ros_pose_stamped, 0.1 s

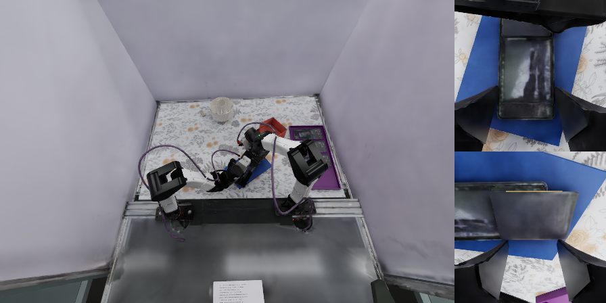R 258 -153 30, 14 10 -99, 75 -66 4, 65. L 195 -53 24, 60 -54 -59, -67 -74 0, 76. Camera -179 -20 952, 49 4 -87, -3 -100 -6
right_pose: {position: {x: 0.2584, y: -0.1528, z: 0.0302}, orientation: {x: -0.906, y: -0.414, z: -0.084, w: 0.017}}
right_gripper: {position: 0.0648}
left_pose: {position: {x: 0.1953, y: -0.0533, z: 0.0241}, orientation: {x: 0.832, y: -0.319, z: 0.424, w: 0.163}}
left_gripper: {position: 0.0762}

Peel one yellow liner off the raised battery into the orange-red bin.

right_pose: {position: {x: 0.2607, y: -0.1508, z: 0.0292}, orientation: {x: -0.910, y: -0.405, z: -0.084, w: 0.018}}
right_gripper: {position: 0.0641}
left_pose: {position: {x: 0.1936, y: -0.0492, z: 0.0184}, orientation: {x: 0.838, y: -0.323, z: 0.412, w: 0.155}}
left_gripper: {position: 0.0578}
